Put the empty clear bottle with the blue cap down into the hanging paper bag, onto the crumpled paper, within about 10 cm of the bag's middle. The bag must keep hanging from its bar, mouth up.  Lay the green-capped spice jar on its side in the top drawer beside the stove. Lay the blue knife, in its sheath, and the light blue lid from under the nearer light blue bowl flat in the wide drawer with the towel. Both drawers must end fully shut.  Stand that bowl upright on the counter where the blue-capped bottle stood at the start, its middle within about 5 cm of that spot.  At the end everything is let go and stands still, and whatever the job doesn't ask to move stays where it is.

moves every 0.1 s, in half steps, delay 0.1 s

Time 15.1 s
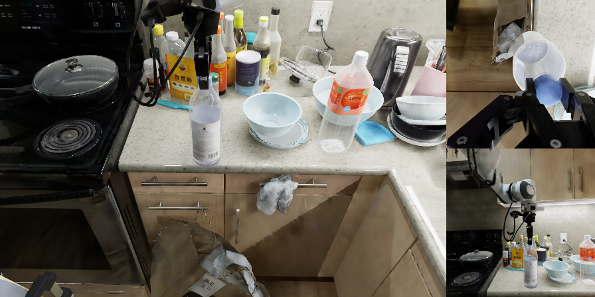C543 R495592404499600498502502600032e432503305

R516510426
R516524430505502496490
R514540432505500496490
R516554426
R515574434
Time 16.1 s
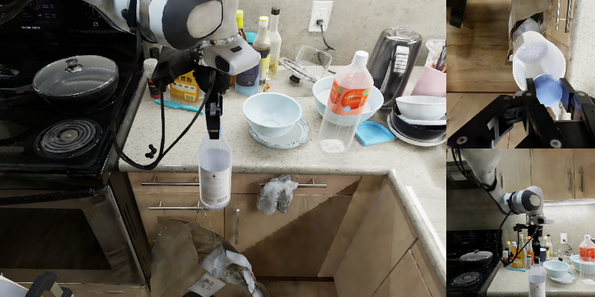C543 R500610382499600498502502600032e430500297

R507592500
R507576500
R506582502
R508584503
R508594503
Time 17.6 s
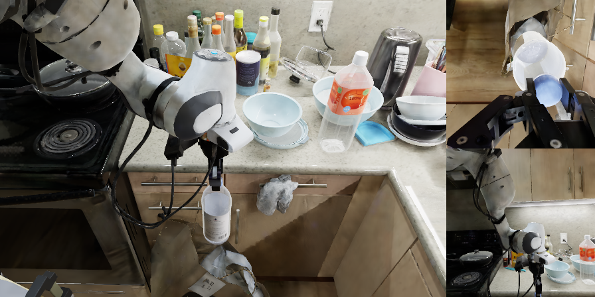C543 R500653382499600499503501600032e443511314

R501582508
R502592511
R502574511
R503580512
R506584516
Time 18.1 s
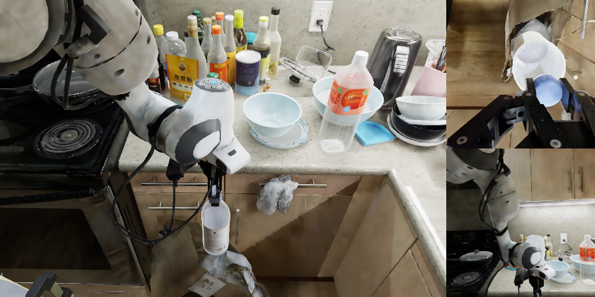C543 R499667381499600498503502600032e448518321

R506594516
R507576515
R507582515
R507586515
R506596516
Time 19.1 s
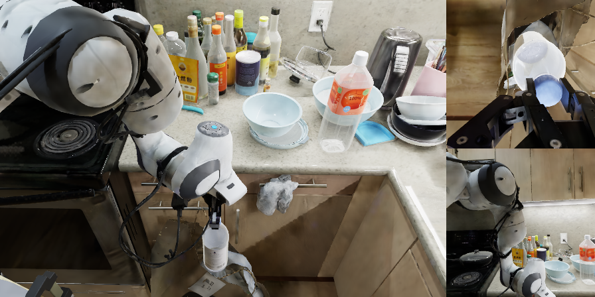C543 R499696381498600498503502600032e457537333

R505610513505500503490
R507604515505500503490
R507604515505498506490
R505604513505498506490
R505592513505498506490
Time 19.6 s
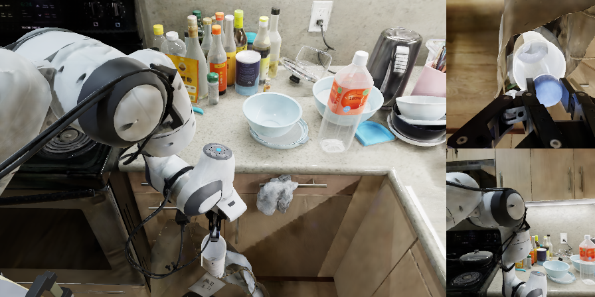C543 R498713381494600498503502600032e462551337

R495588514505500506490
R486580512504500505490
R481570513
R485556511503498502490
R487548511
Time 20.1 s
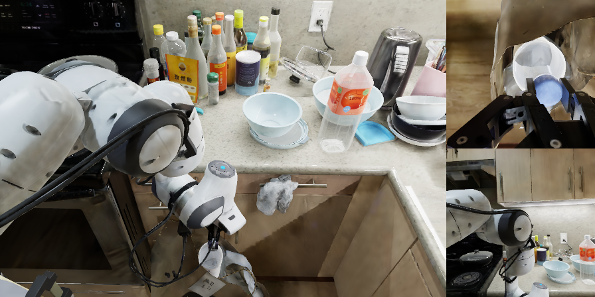C543 R495727382489599498503502600032e466564338

R494540508
R497536508
R498532506
R498530506
R498526506
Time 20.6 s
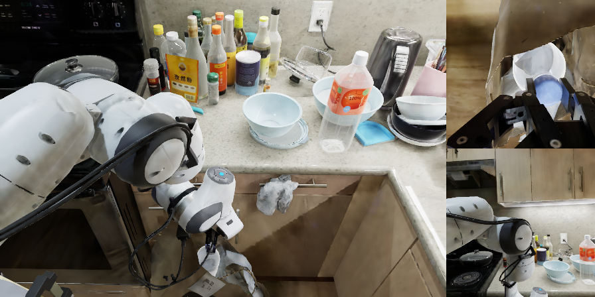C543 R493733382488599498503502600032e467569339

R498526506
R497526505
R498524506
R499518504
R501514506
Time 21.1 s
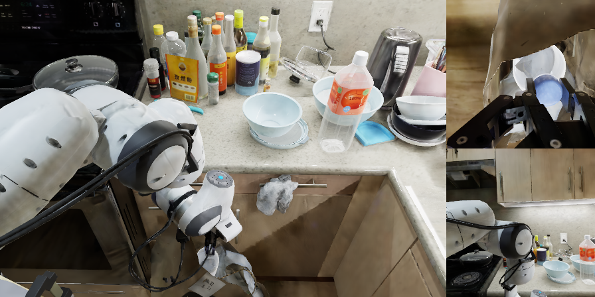C543 R493736383488599499503502600032e467572339

R502510504
R502508504
R500508503
R499508502
R497506500
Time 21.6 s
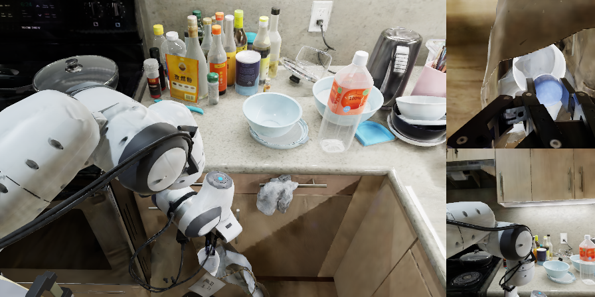C543 R493736383489599500503501600032e467573339

hold
hold
hold
hold
hold
R501502498500500500540
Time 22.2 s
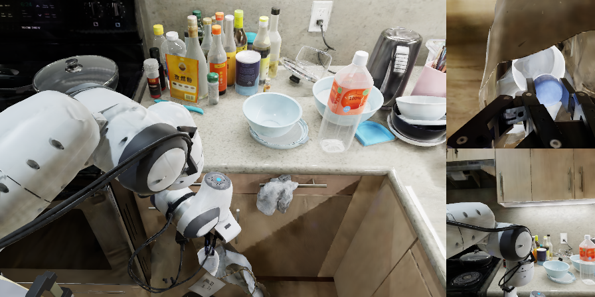C543 R493737383489599500503500600032e467573339

R501500498500500500540
R501500498500500500540
R501500498500500500540
R503498500499500502535
R503496500499500502527
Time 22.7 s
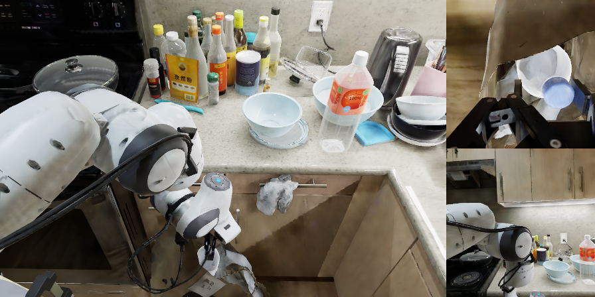C543 R492737383489599500503500600061e467574339

R503496500499500502518
R501498498499500502509
hold
hold
hold
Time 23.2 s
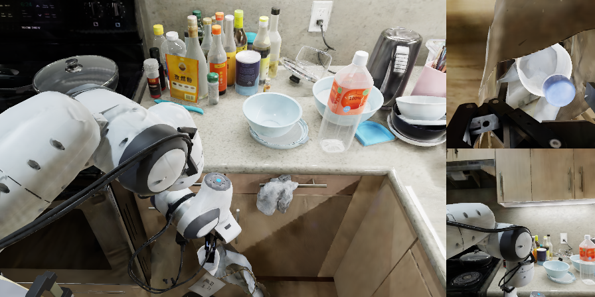C543 R493737383490599500503500600084e467574339

hold
hold
hold
hold
R502484501
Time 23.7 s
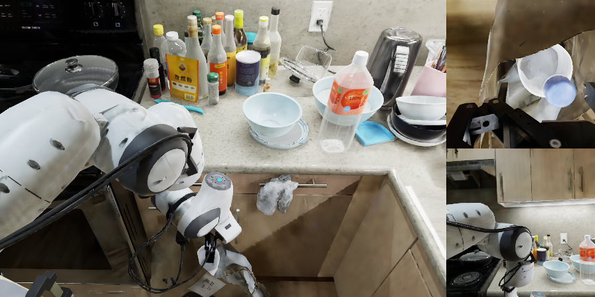C543 R493737383489599500502501600084e467573339

R503470500
R506430499
R506392495501500498500
R497356483499500494477
R487334471499500492477
R476334461497500488465
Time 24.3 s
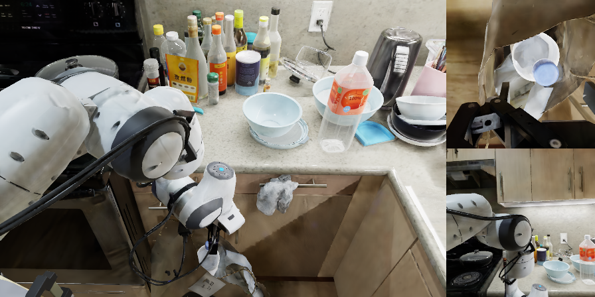C543 R496726385491600501502499600077e465564338

R471340457496500485474
R470366459498502486474
R471386465499504487483
R475418470500504490490
R481440474500504490500
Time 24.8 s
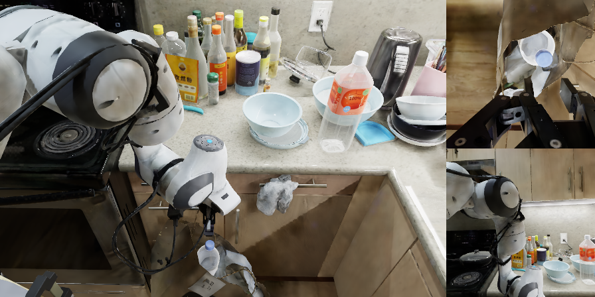C543 R494702381497600500501500600036e458542336

R487462481500504493500
R491478489502504494500
R493486493502504494500
R496490495502504494500
R495490497502504494500
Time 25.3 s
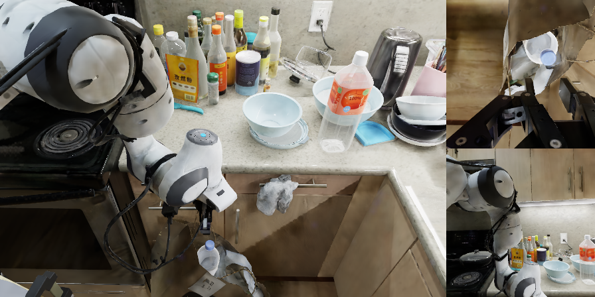C543 R493698379498600499501501600034e454536335

R496490499503504495500
R494490498
R496490499
R498492499
R500496500
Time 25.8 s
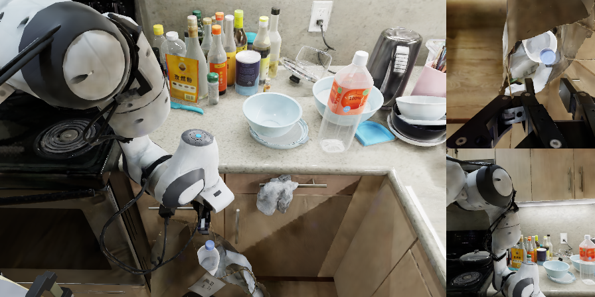C543 R492696379500600500503500600034e453535335

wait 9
R501504498e500504503
R500508493498498503500e502504501
R497512483495498507500e504506501
R494516471493496510500e507508500
R488522462491496516500e510510500
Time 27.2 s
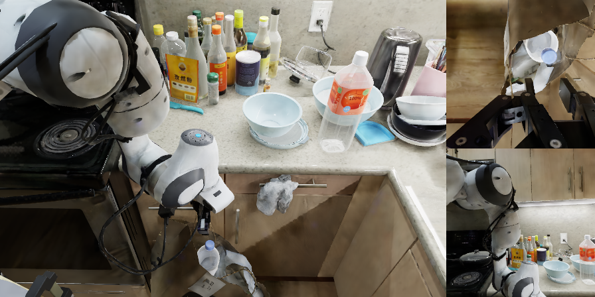C543 R492696378500600499503501600034e453535334

R484524454490494520500e513510499
R477526449491494526500e517512497
R472528450495492531500e521514495
R463528452497492535500e523518495
R456528459501492540500e526520494
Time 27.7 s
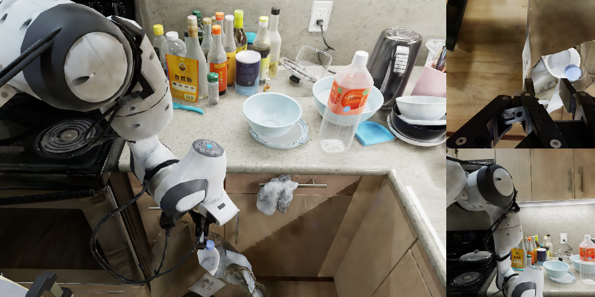C543 R488700368488599493500507600034e455536334

R447526467506492543500e529522494
R442522478513492547500e529524494
R435518491522492548500e532526493
R432512506530494548500e533526492
R432506520538494547500e533528492
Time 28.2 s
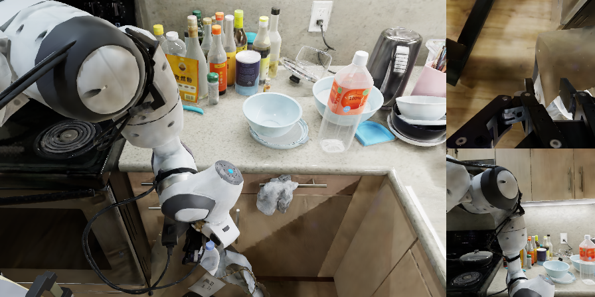C543 R477704359463593496494502600034e458539333

R432500537545496544500e534528490
R437492553551498542500e534528490
R446486569559502537500e535530488
R458478583566504532500e535530488
R473472593571508524500e534530487
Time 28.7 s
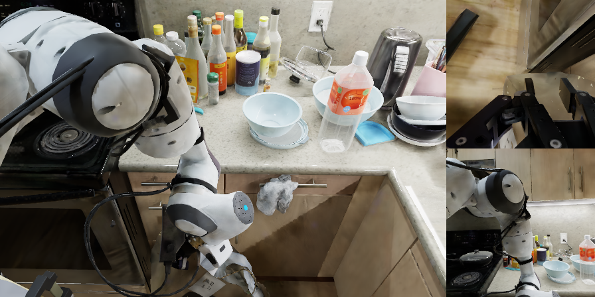C543 R463703364440578518496474596034e463542332

R487466601574510516500e535530486
R502460604576514510500e533528484
R518456606576516503500e532528486
R530452605576518497500e530528485
R544450600572520492500e530528485
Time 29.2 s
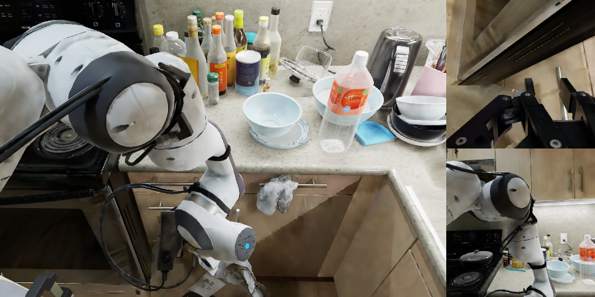C543 R460696380436557552505436576034e467545330

R551450593568522487500e528526485
R560452585563522484500e527526487
R561454576557524482500e524524487
R563458567551522480500e523522489
R561462556544520480500e520520490
